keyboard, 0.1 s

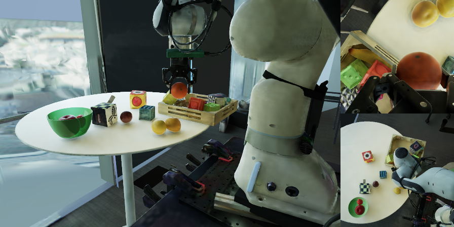R 37 192 878, -1 100 0, -100 -1 -6, 69. Camera 325, 0 31 95, 100 0 0

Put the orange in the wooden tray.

> d15 r3 w21 x40
